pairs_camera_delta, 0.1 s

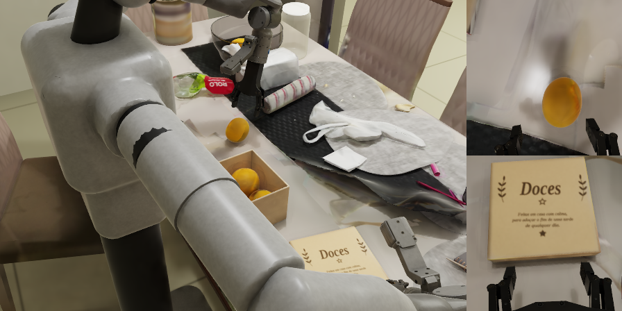R 264 256 871, -18 13 97, 96 -17 20, 72. L 35 -136 1313, -20 91 37, -79 -38 49, 72. Camera 830, 0 -78 -63

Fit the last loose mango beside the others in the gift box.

R: position x=+0 y=+0 z=+0 rotation rx=+0.0 ry=+0.0 rz=+0.1 grip=+1 | L: position x=-2 y=-2 z=+7 rotation rx=+0.0 ry=+1.1 rz=+1.0 grip=+1
